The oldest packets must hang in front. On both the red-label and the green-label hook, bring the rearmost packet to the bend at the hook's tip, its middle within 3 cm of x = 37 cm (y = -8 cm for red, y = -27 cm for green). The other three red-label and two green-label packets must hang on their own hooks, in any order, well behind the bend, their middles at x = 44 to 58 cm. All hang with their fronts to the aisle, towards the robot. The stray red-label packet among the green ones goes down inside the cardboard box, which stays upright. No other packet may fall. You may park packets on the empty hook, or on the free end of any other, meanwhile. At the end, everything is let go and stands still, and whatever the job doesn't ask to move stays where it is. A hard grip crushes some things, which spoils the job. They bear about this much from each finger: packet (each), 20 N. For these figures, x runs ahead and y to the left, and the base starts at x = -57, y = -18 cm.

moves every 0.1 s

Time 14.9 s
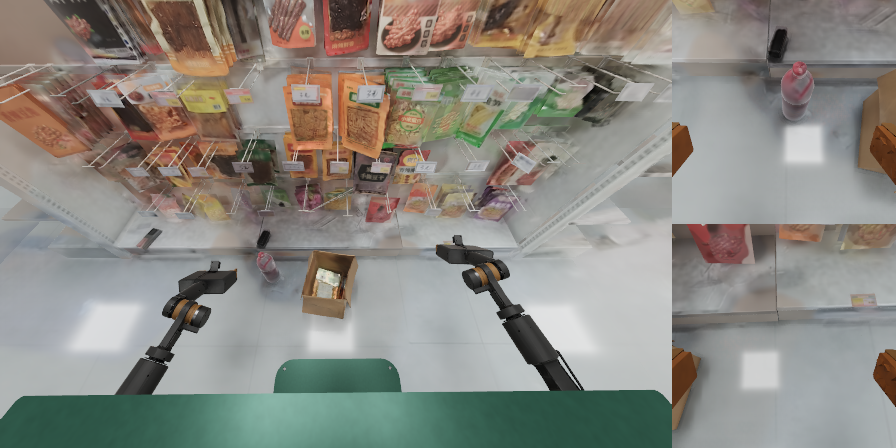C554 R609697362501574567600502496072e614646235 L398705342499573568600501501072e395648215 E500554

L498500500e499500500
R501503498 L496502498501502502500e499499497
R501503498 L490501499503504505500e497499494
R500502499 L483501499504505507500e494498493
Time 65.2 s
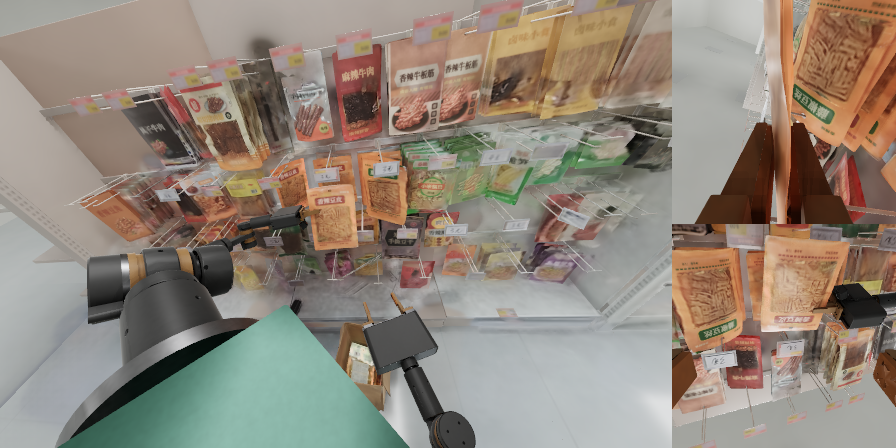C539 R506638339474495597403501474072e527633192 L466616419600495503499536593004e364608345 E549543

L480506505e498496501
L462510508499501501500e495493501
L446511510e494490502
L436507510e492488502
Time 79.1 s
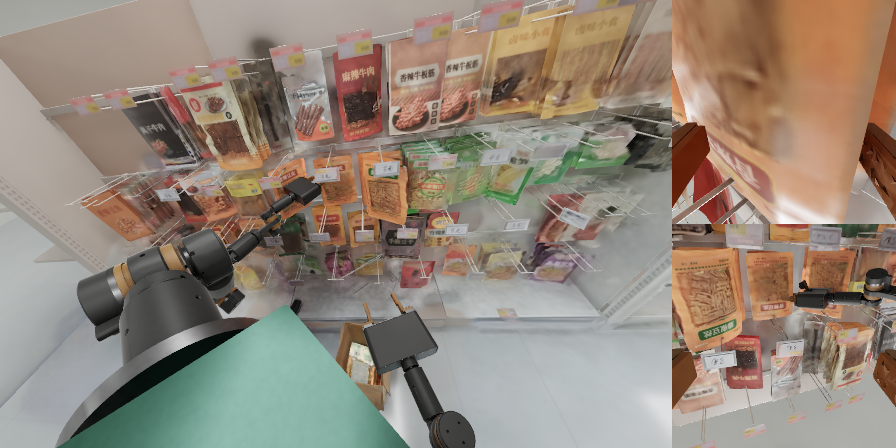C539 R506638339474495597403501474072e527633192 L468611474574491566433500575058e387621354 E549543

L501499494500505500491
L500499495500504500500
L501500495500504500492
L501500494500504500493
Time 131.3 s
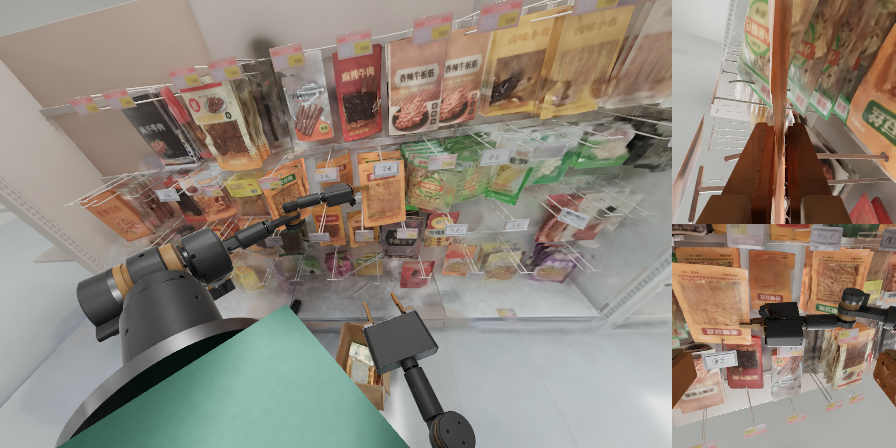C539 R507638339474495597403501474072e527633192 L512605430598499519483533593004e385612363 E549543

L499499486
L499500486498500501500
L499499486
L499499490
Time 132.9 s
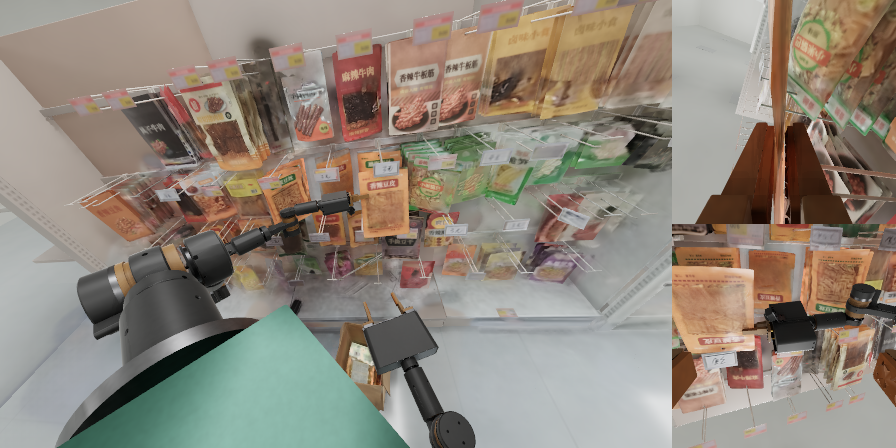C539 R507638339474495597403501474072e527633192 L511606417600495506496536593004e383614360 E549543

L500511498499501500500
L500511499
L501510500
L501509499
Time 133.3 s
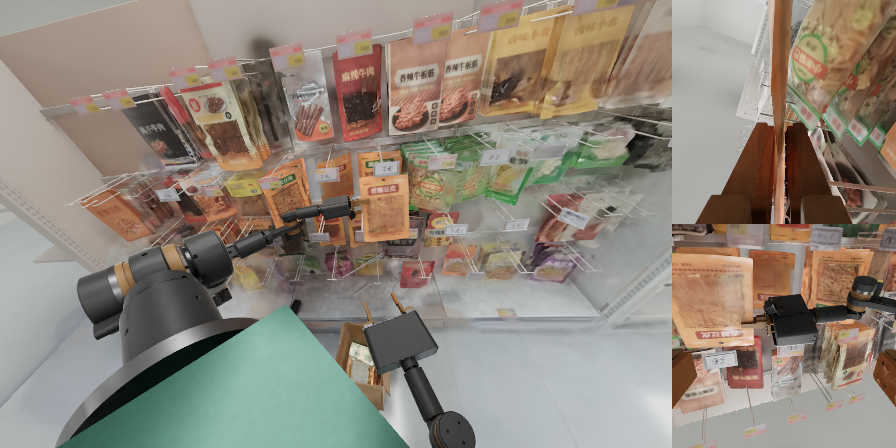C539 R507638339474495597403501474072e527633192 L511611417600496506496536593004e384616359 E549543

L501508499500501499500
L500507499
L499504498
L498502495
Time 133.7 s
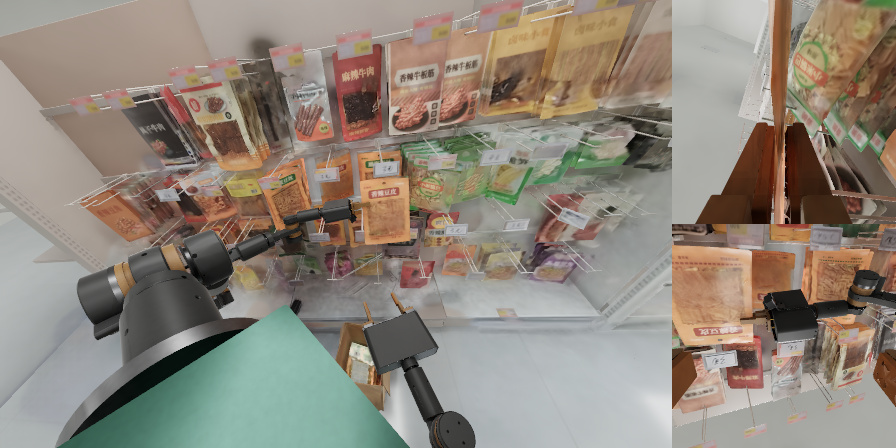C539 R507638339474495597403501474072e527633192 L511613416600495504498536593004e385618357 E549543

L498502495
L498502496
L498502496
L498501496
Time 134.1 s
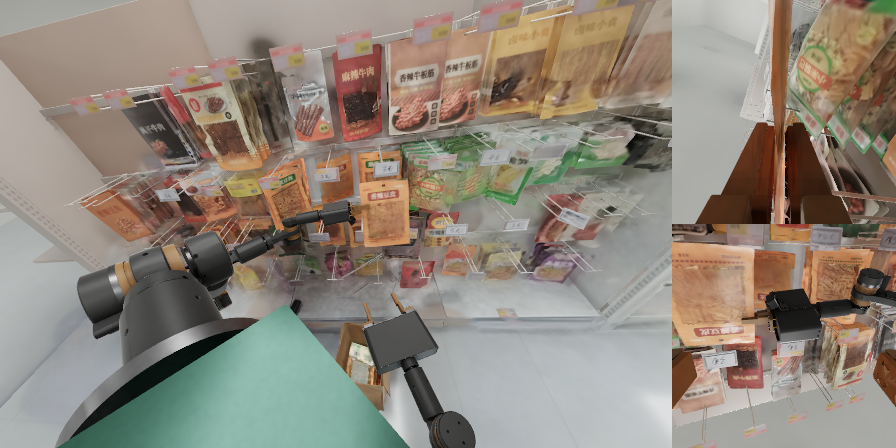C539 R507638339474495597403501474072e527633192 L510614414600495504498536593004e384619356 E549543

L498501497
L499501497
L499501497
L499501498
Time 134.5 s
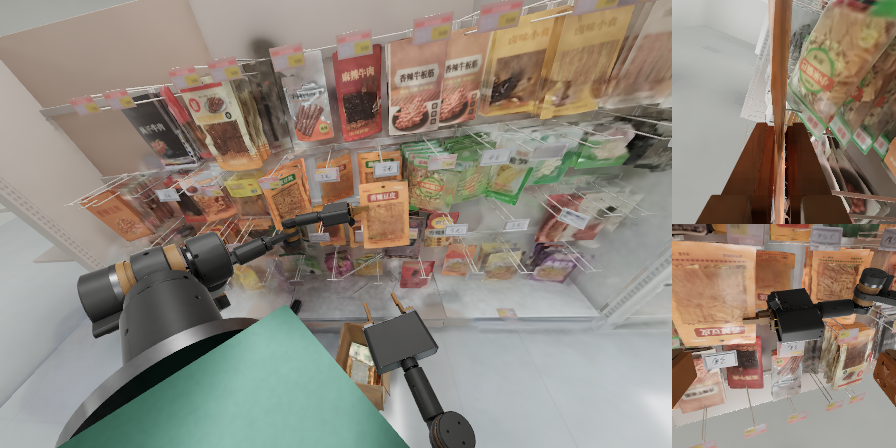C539 R507638339474495597403501474072e527633192 L510615413600495504498536593004e383619355 E549543

L499501498
L499501498
L499501498
L499500498
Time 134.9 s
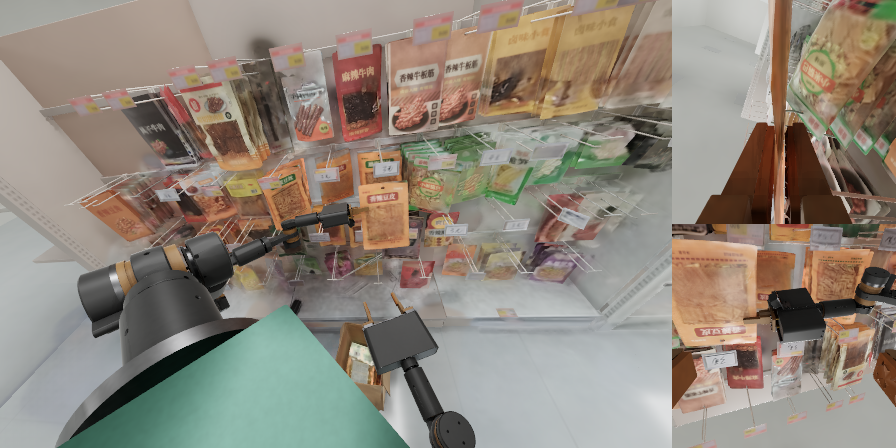C539 R507638339474495597403501474072e527633192 L509615412600495504498536593004e383619354 E549543

L499501498
L499501498
L499501498
L499500498
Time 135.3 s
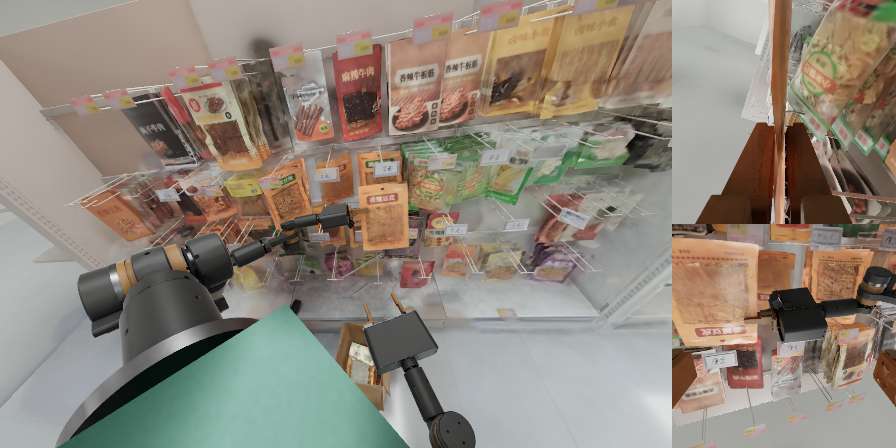C539 R507638339474495597403501474072e527633192 L509615411600495504498536593004e382619353 E549543

L499500498
L499501498
hold
hold
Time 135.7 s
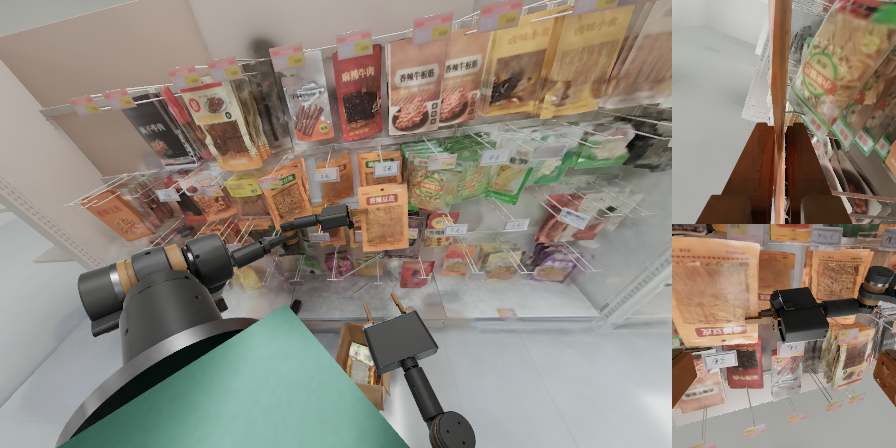C539 R507638339474495597403501474072e527633192 L509616410600495504498536593004e382619353 E549543

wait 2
L502502499e500499501
L509509497499500503500e500496505
L516518494497499506500e500493509
L520528490496498509500e499490512
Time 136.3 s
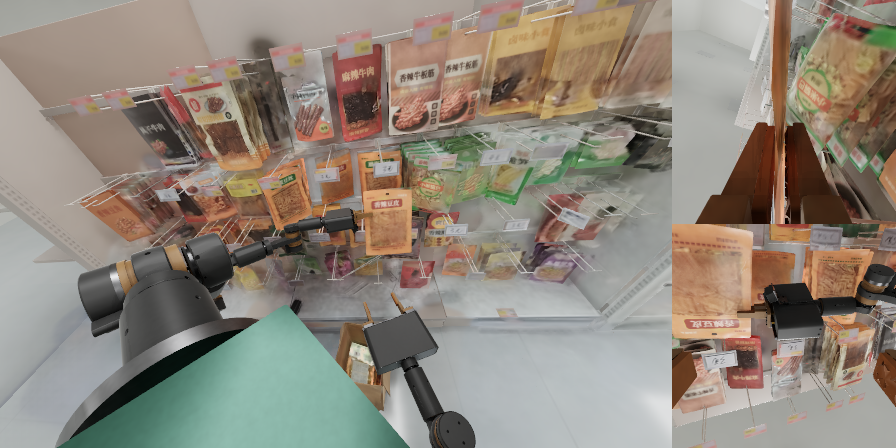C539 R507638339474495597403501474072e527633192 L513622409600501506494539592004e382618355 E549543

L522539485496499512500e499487516
L520550480496499514500e501486518
L515558476495498517500e501484519
L506565471495498520500e501483519
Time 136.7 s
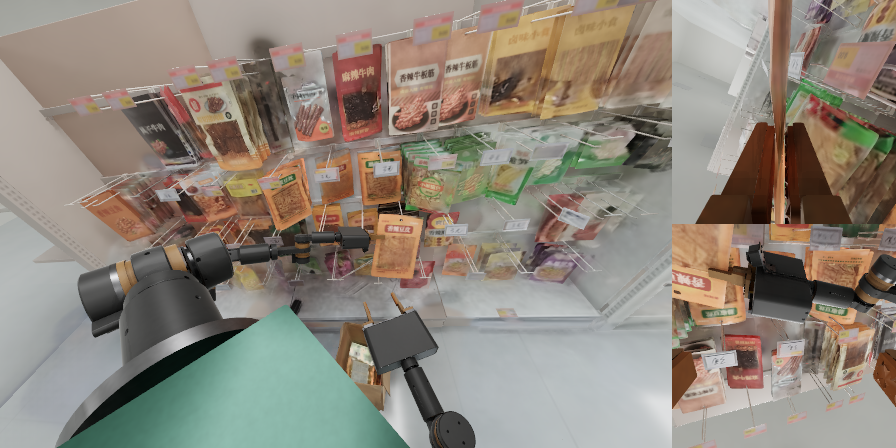C539 R507638339474495597403501474072e527633192 L521645400596525509481543588004e382612363 E549543

L495571468496498523500e501483518
L483572465497498524500e501482518
L472570466498499524500e502484515
L464565467498499523500e502485514
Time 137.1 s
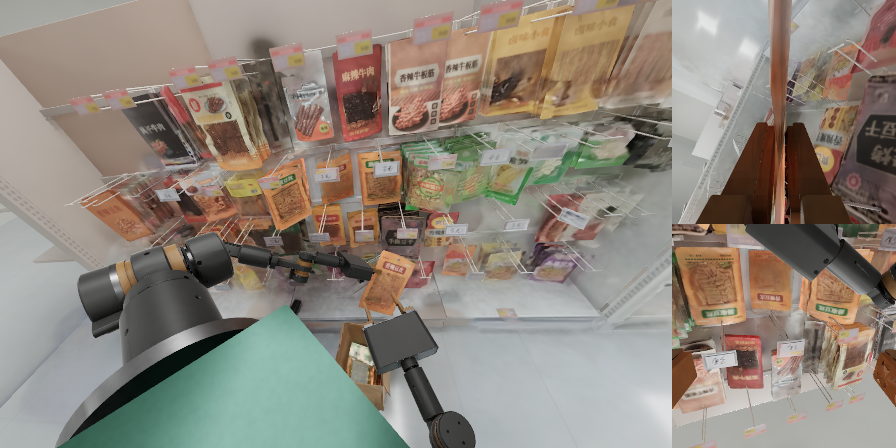C539 R507638339474495597403501474072e527633192 L512675386581558510463536586004e382604370 E549543

L460556471499499521500e502487511
L461543477500501518500e501489509
L468530483500501514500e501492507
L481517490500500508500e501495504
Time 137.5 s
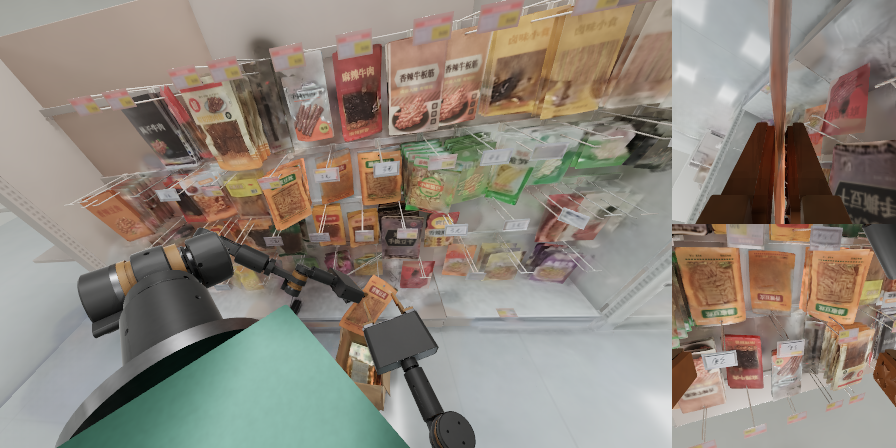C539 R507638339474495597403501474072e527633192 L498692378565576510456526586004e383600373 E549543

L493506496e501498502
hold
hold
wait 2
L500505502500498502500e503503500
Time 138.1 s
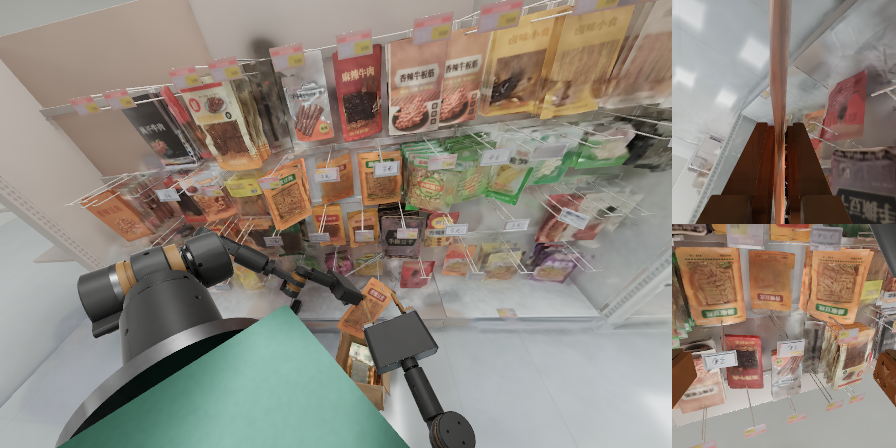C539 R507638339474495597403501474072e527633192 L496693377563577511455525585004e384601373 E549543

L498519507500494506500e510513498
L497535510500492511500e519524495
L496548503499491516500e529532492
L498551490497492519500e540536492
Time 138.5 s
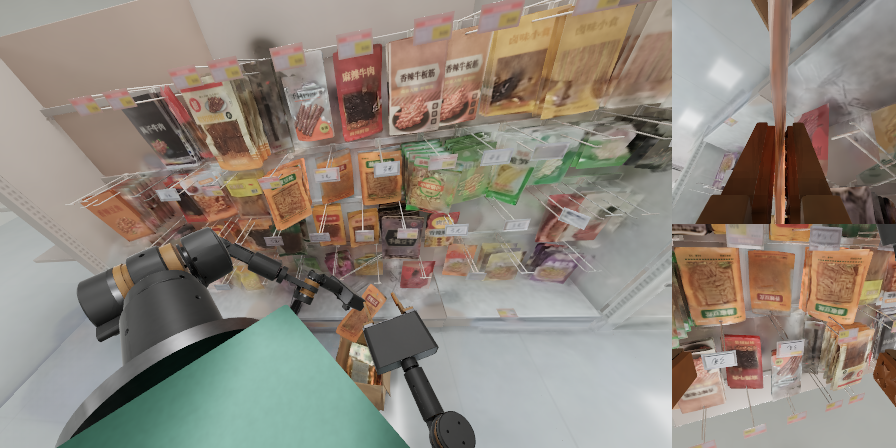C539 R507638339474495597403501474072e527633192 L493711380544588517440515579004e393610371 E549543

L499547477495496522500e547533492
L502539467494500523500e553529492
L505527464494504520500e551522493
L506514468494505516500e542514495
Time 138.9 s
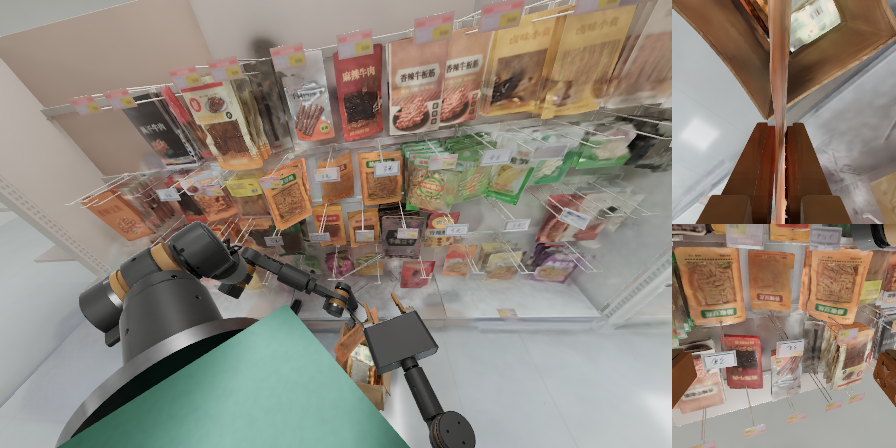C539 R509642338474495596403501474072e530636191 L494730365512599508438501578004e414625367 E549543

L506505480496504509500e527507497
L506501492499502502500e510503499
L501500498
hold
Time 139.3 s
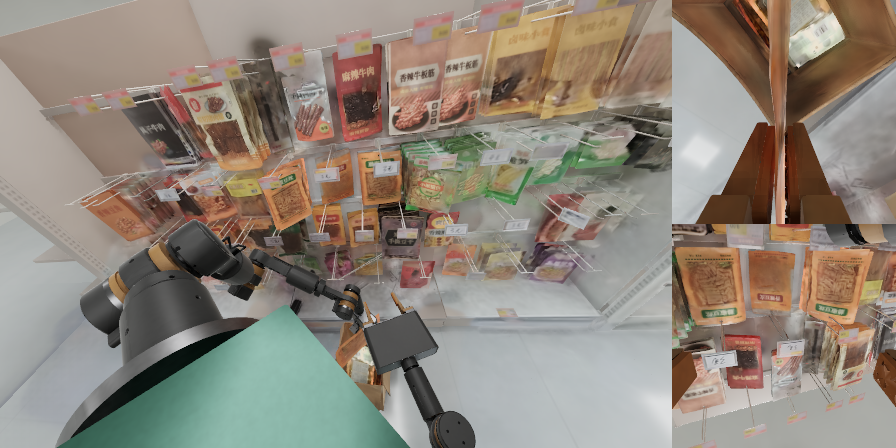C539 R507638339474495597403501474072e527633192 L493727362508600506440500580004e418623367 E549543

hold
hold
L501506500
L501512500
L499514501e497515482
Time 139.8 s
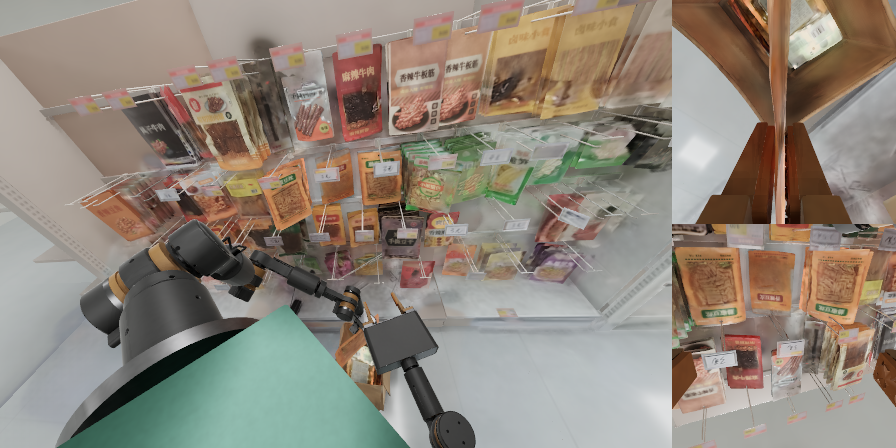C539 R507638339474495597403501474072e527633192 L493730363507600506440499580004e418624366 E549543

L500514500e495519477
L499515497
L499515498
L500513499e499513481
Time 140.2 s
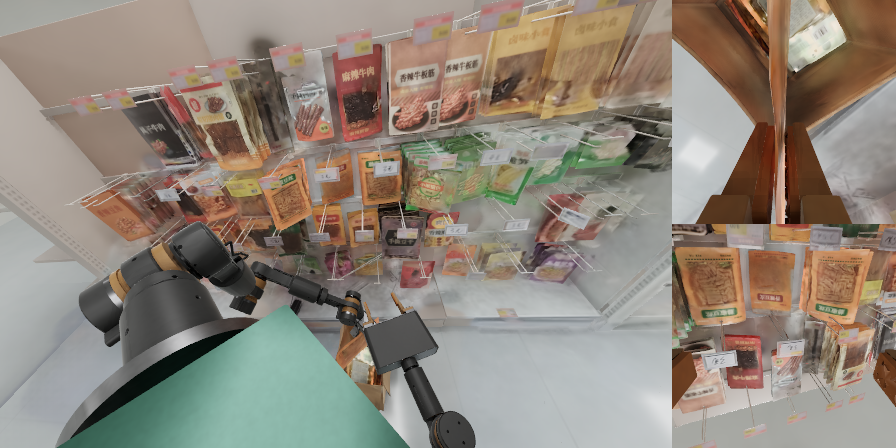C539 R507638339474495597403501474072e527633192 L492736363507600506440499580004e418629360 E549543

L500513499501500499500e497515478
L500514498
L498515498
L500513500
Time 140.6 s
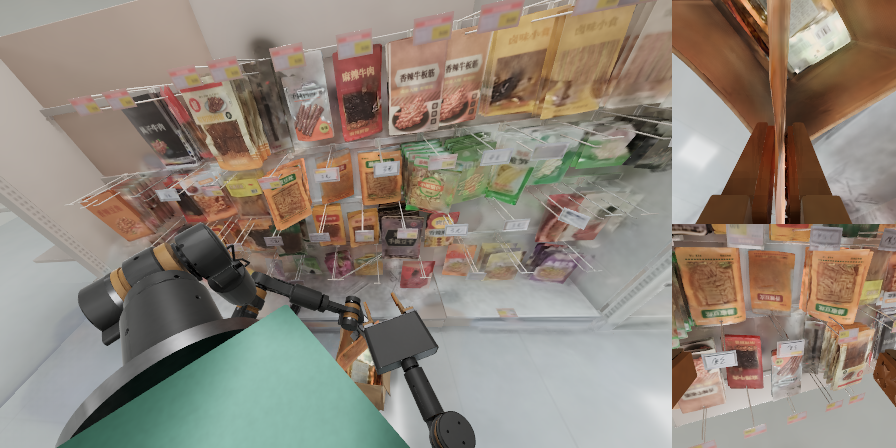C539 R507638339474495597403501474072e527633192 L492742363508599507440499580004e418634353 E549543

L500513499e502509485
L500514499501500499500e501510483
L500513498
L499513498501500499500
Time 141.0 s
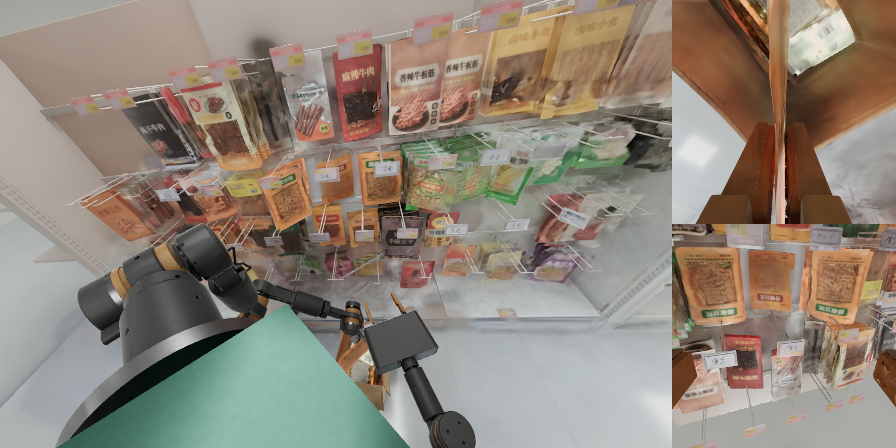C539 R507638339475495597403501475072e527633192 L493748363509599508440499580004e419637348 E549543

L498514499501500498500
L498514498501500498500
L497514499502500498500
L499514498
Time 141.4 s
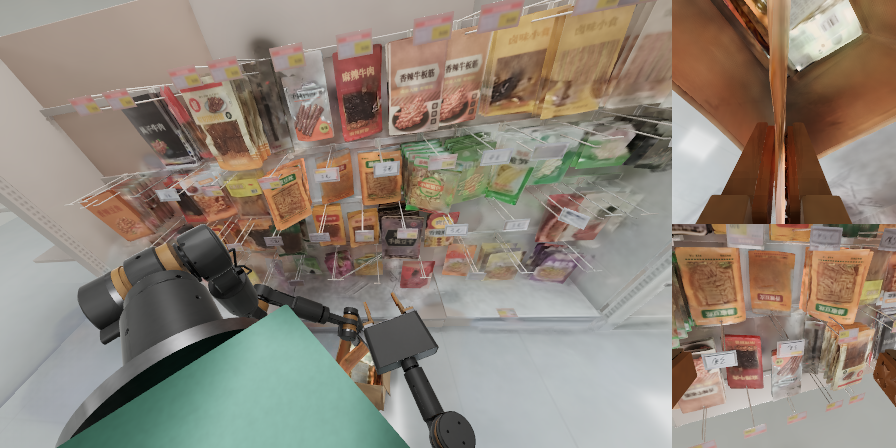C539 R507638339475495597403501475072e527633192 L492754362513599510440499580004e420638345 E549543

L498514498501500499500
L498512499501500498500
L498512498502500497500
L498514498503500497500
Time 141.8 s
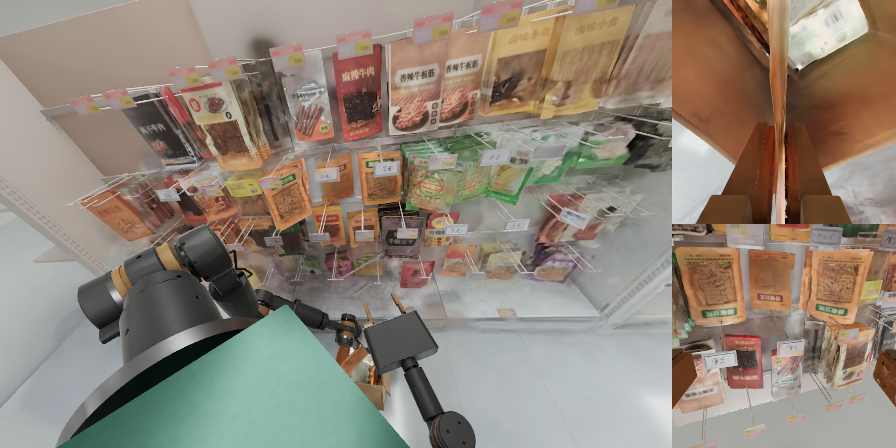C539 R507638339475495597403501475072e527633192 L492759362516598513440499580004e420640342 E549543

L497514497502500497500
L497513497502500497500
L497513498502500497500
L498513498502500497500
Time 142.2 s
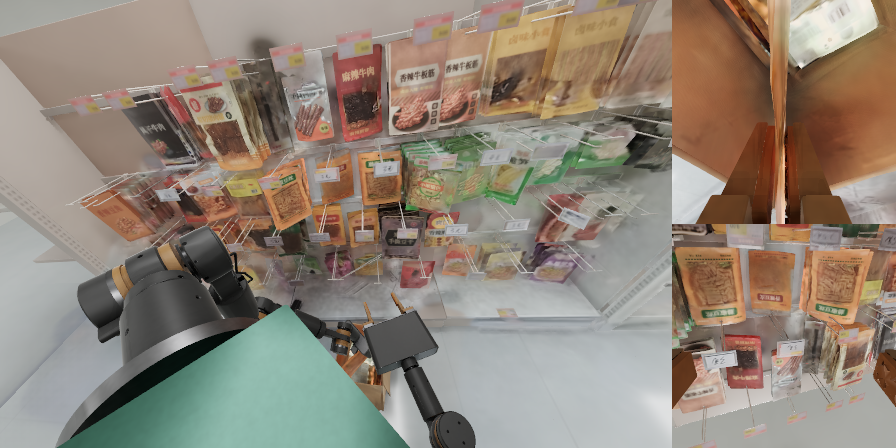C539 R507638339475495597403501475072e527633192 L491765362521596516440499580004e420642337 E549543

L498512498502500498500
L499507497
L499507498501500498500
L498508499
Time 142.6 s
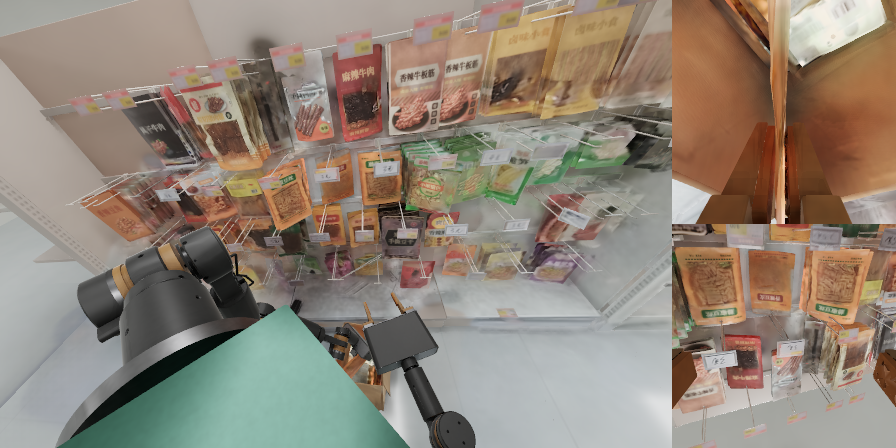C539 R507638339475495597403501475072e527633192 L490769361524595519441499580004e422644333 E549543

L497509498501500498500
L499507499
L499506499501499499500
L500506499502499498500
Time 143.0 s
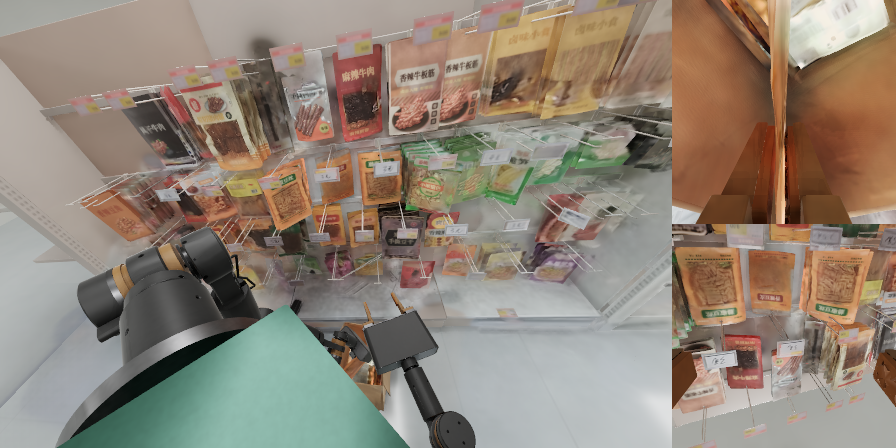C539 R507638339475495597403501475072e527633192 L490772361526594521440499580004e423644329 E549543

L500506498
L499505498
L500504500501500499500
L500504500
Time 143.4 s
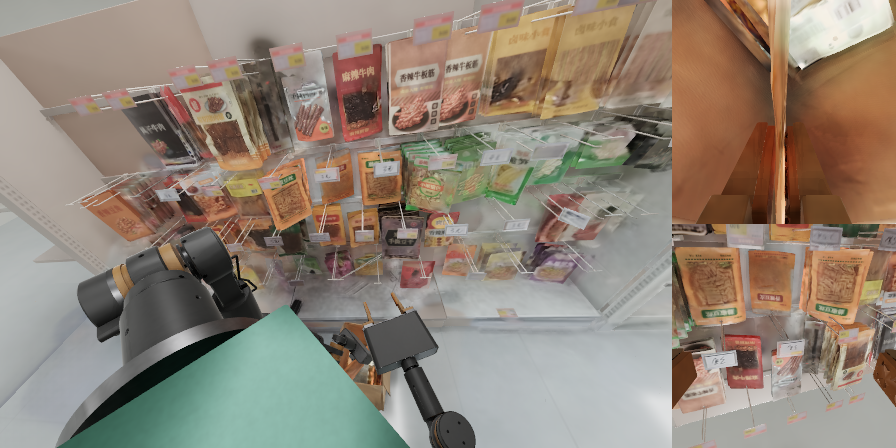C539 R507638339475495597403501475072e527633192 L489774361528594522440499580004e426645325 E549543

L499503499
L500502499500500499500
L500503500
L499503500501500499500
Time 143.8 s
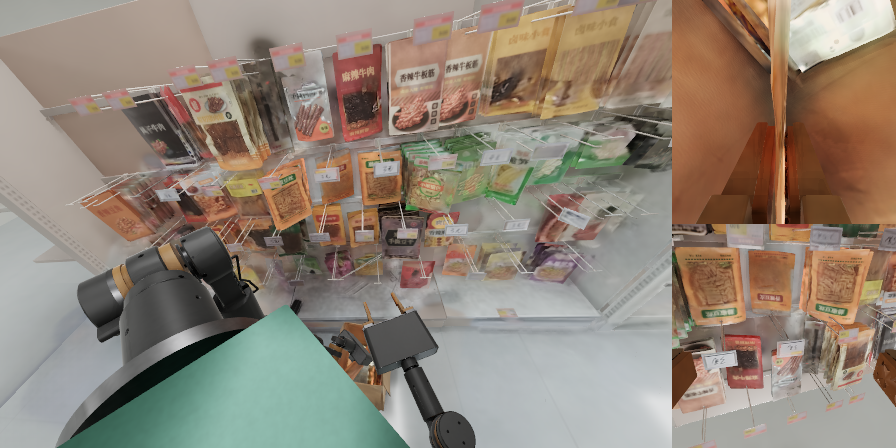C539 R507638339475495597403501475072e527633192 L489776360529593523440499580004e427646323 E549543

L500502500
L500502498
L500502499
L500503500
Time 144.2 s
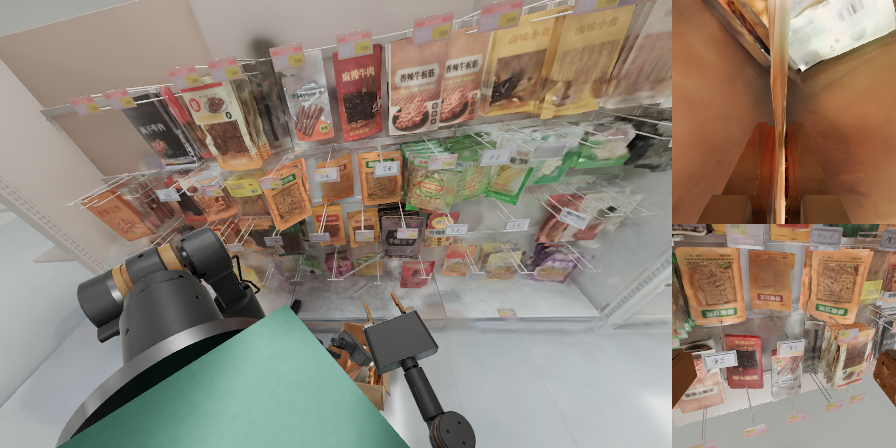C539 R507638339475495597403501475072e527633192 L489777360529593523440499580004e429646321 E549543

L500503500501500499500
hold
L499502500
L500502500
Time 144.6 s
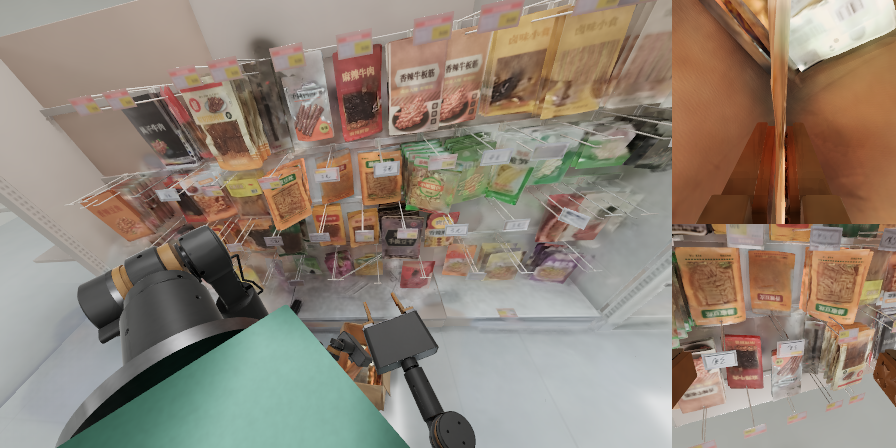C539 R507638339475495597403501475072e527633192 L488778360530592524440498580004e433646318 E549543

L501502499500500499500
Le511498494
hold
hold
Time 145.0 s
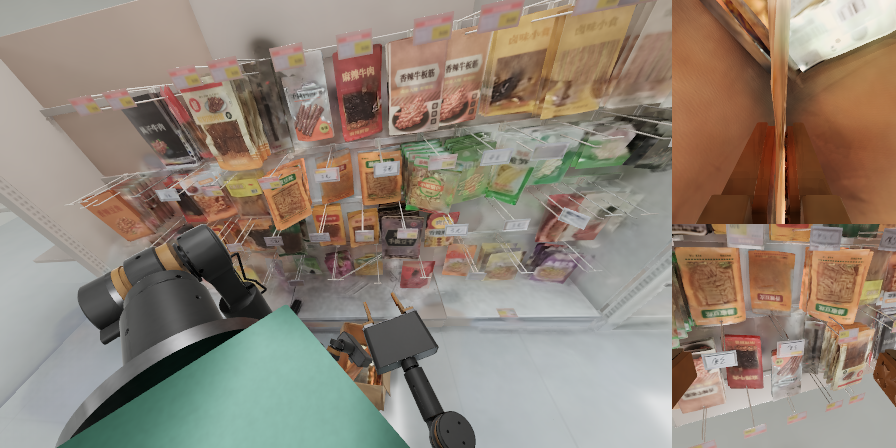C539 R507638339475495597403501475072e527633192 L488778360531592524440499580004e436645316 E549543

hold
hold
hold
hold
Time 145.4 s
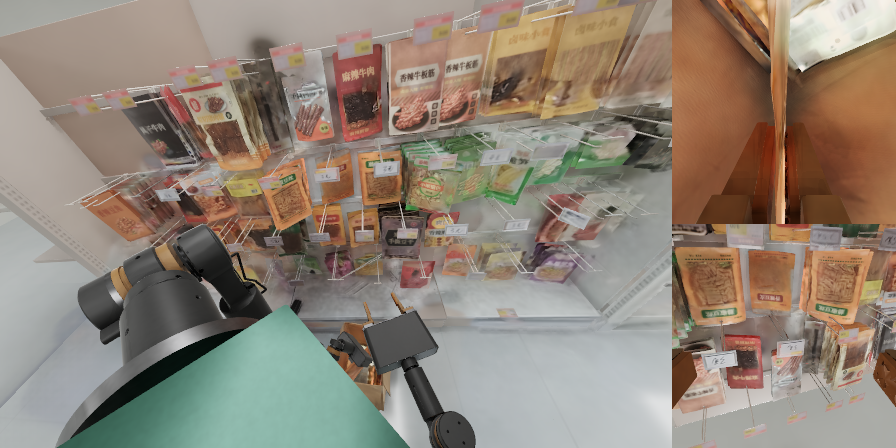C539 R507638339475495597403501475072e527633192 L488778360530592524440499580004e436645316 E549543

L500500499500500500538
L500500500500500500538
L500500500500500500529
L501500500500500500518
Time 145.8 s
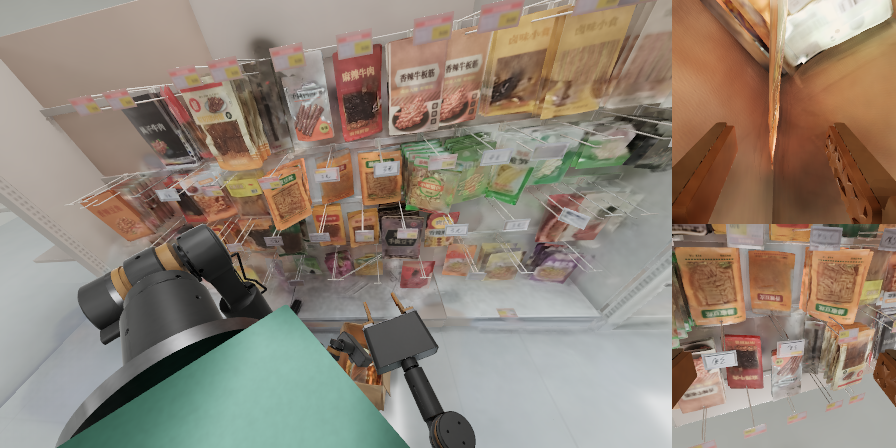C539 R507638339475495597403501475072e527633192 L488778360530592524440499580038e437645316 E549543

L500500500500500500506
hold
hold
hold
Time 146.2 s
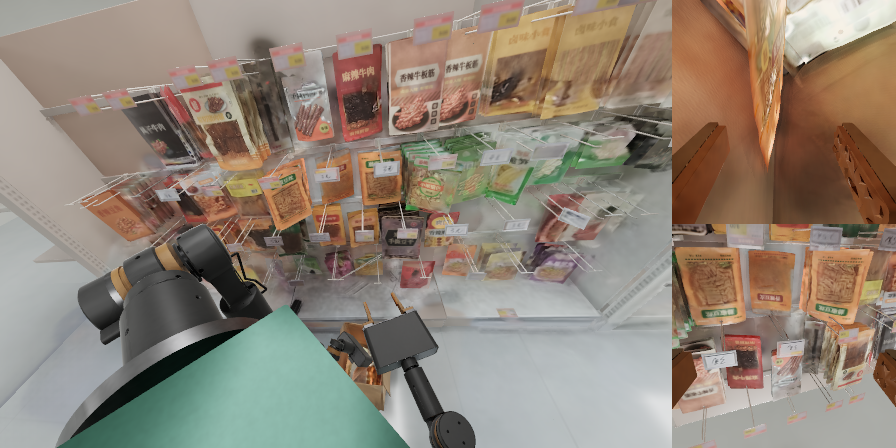C539 R507638339475495597403501475072e527633192 L488778360530592524440499580042e435645317 E549543

L498486530506499500500
L501478517503499500500
L500487478495502501500e451502519
L499476467493502501500e444497524
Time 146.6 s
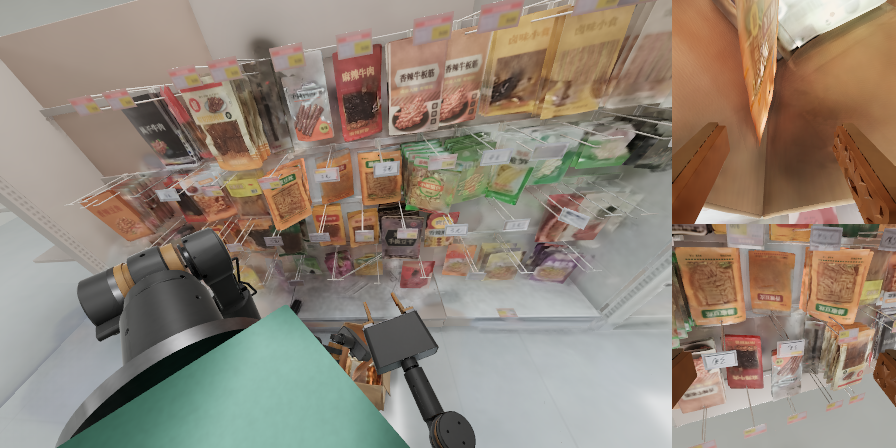C539 R507638339474495597403501474072e527633192 L490770361531592524439499579042e422646323 E549543

L501456488497502502500
L503449499497502503500
L502449503496501504500
L504449506496501505500
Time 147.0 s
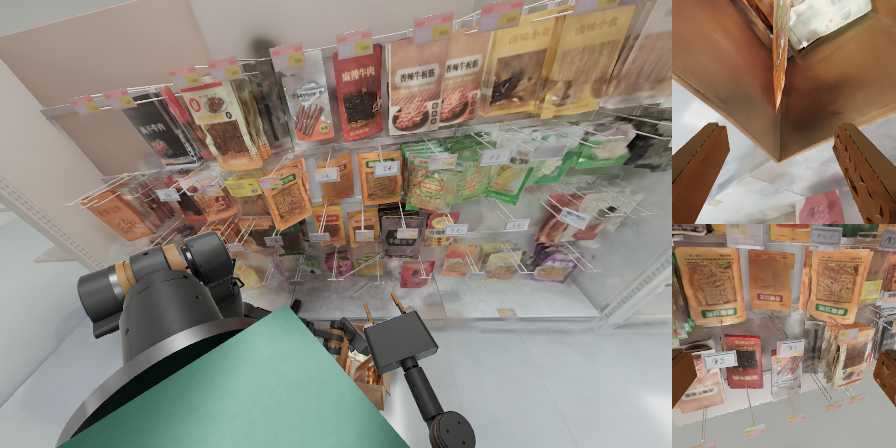C539 R507638339474495597403501474072e527633192 L490749360525595518440500580042e406641335 E549543

L503449509
L503449512501501498500
L501450514504502493500
L496452516506502490500
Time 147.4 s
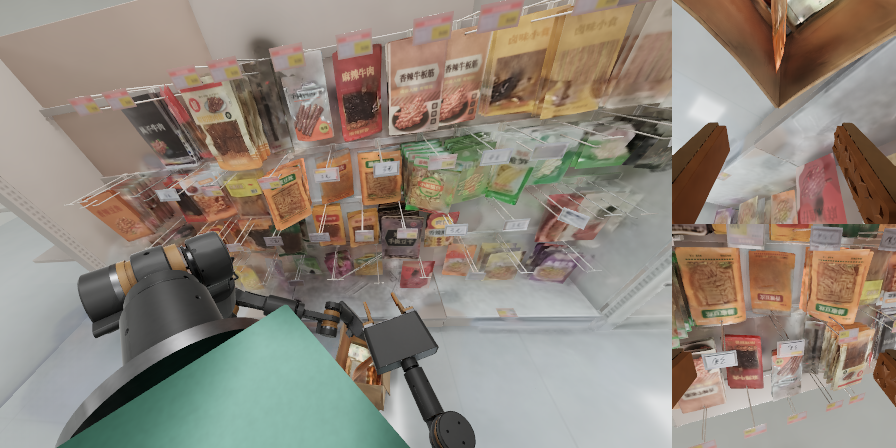C539 R507638339474495597403501474072e527633192 L492727365530593520442501581042e396634344 E549543

L493453517507502488500
L493452517507502488500
L493452516507502488500
L493452516507502488500
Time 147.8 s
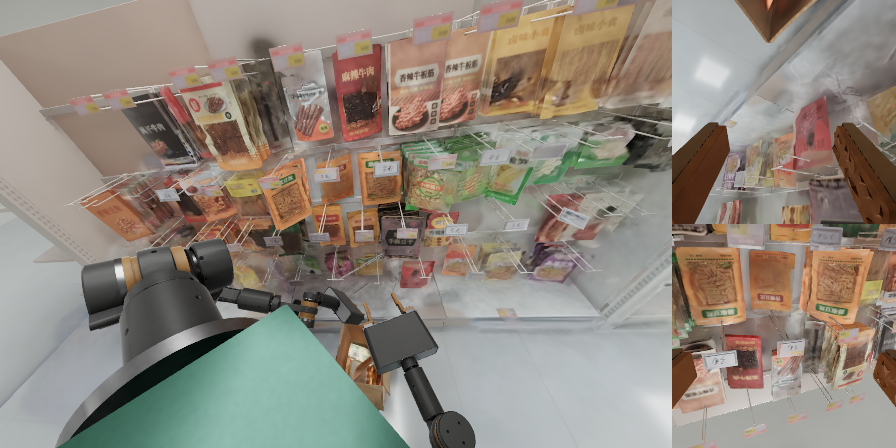C539 R507638339474495597403501474072e527633192 L490706372548583529445503583042e380626344 E549543

L492455516507501489500
L494454516507502488500
L494453517507502488500
L493453517508502488500
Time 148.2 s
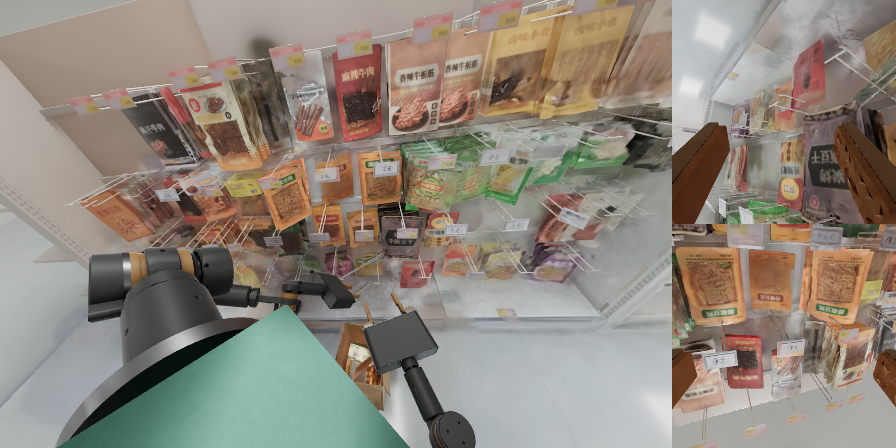C539 R507638339474495597403501474072e527633192 L488684380564568536448504586042e367618340 E549543

L493454517507501488500
L493454519507501488500
L494455518507502488500
L494453519507502488500
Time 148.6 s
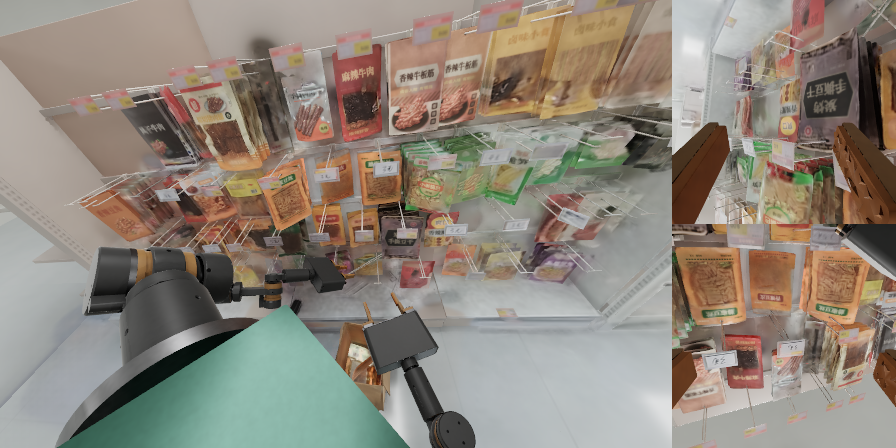C539 R507638339474495597403501474072e527633192 L486663388577550540452504588042e359613333 E549543

L495454519507501488500
L496454520508501487500
L496453521508501487500
L496454522507501488500
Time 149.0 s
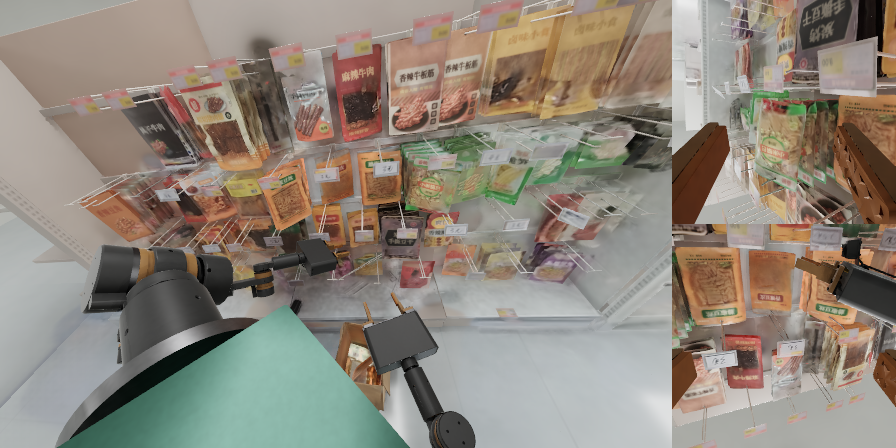C539 R507638339474495597403501474072e527633192 L485642396586529542455503589042e357612326 E549543

L496453522507502488500
L497452522508502487500
L497452523508501487500
L496452523508501487500
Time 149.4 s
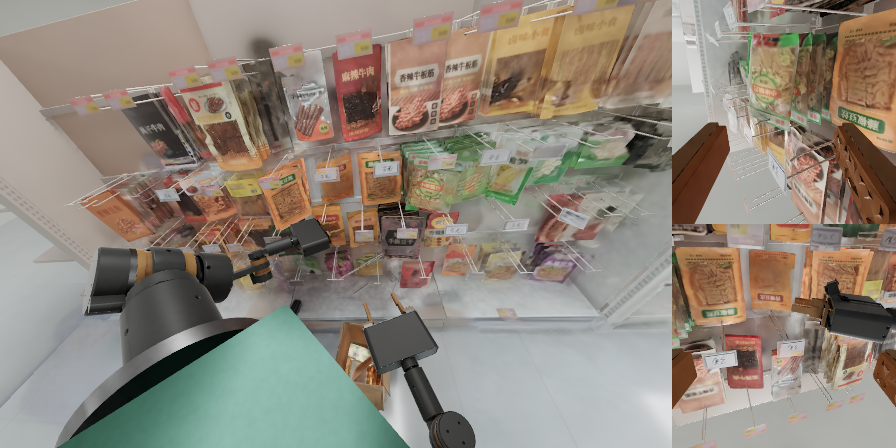C539 R507638339474495597403501474072e527633192 L484622405591507541459501591042e359615325 E549543

L497451522508501487500
L497453522507501487500
L499472513504501492500
L500494504
